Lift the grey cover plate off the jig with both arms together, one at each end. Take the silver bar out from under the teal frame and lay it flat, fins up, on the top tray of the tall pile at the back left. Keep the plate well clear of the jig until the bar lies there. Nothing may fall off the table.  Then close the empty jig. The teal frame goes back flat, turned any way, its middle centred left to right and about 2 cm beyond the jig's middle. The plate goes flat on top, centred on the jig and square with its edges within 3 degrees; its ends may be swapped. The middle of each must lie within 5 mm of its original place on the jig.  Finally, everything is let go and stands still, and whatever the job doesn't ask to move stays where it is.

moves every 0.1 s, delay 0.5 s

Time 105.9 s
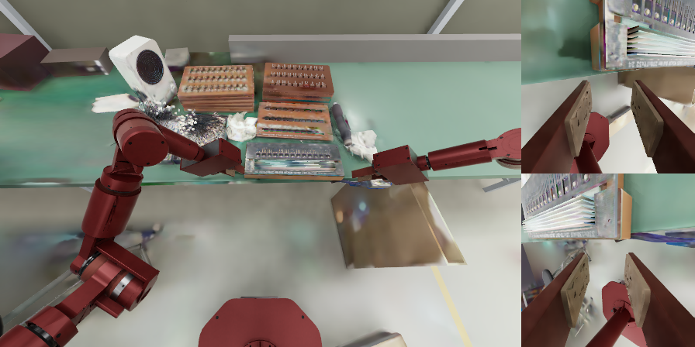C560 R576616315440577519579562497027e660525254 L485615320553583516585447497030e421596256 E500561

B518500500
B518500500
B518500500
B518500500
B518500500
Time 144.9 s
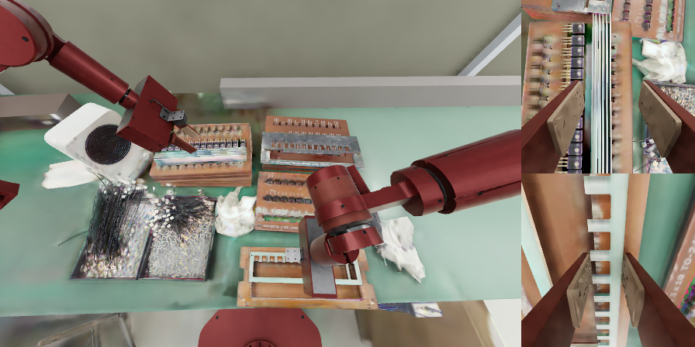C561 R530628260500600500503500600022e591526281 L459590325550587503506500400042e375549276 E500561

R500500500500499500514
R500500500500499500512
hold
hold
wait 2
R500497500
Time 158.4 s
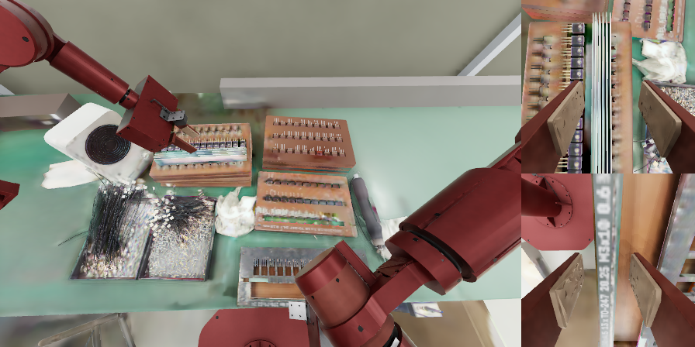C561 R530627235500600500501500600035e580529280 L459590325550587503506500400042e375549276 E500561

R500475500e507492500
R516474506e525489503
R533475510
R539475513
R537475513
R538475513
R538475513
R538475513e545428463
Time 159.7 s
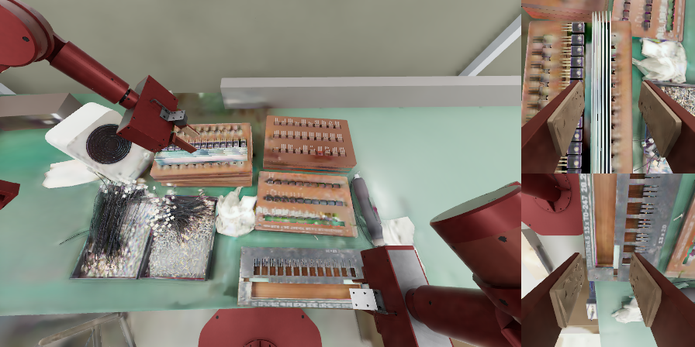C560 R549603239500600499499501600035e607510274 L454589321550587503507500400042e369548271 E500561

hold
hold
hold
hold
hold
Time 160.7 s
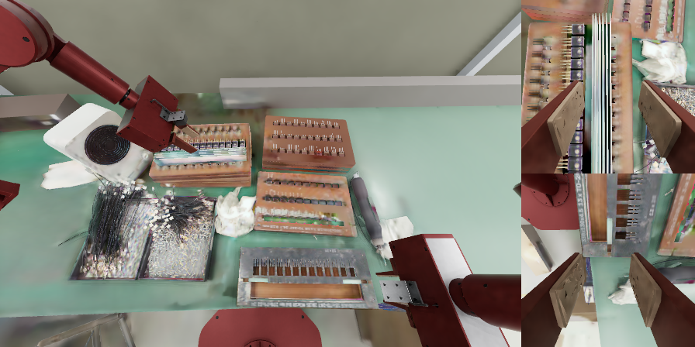C561 R562599245500600500501500600035e620489263 L460590325550587503506500400042e375549276 E500561

hold
hold
hold
hold
hold
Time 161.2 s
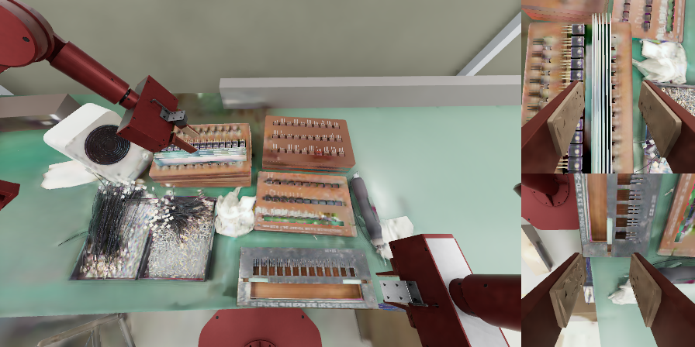C561 R562599245500600500501500600035e620489263 L460590325550587503506500400042e375549276 E500561

done
